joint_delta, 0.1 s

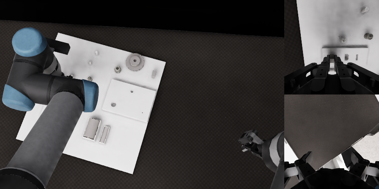R joints -203 -116 116 -89 -91 17, 328 -247 310, -1 -1 -100, -64 -77 1, 85. L joints -188 -64 106 -130 -91 7, 581 301 42, -4 -2 -100, -24 -97 3, 9. Camera 239 20 1111, 28 1 -96, 4 -100 0

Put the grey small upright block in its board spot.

L492492527456516491493
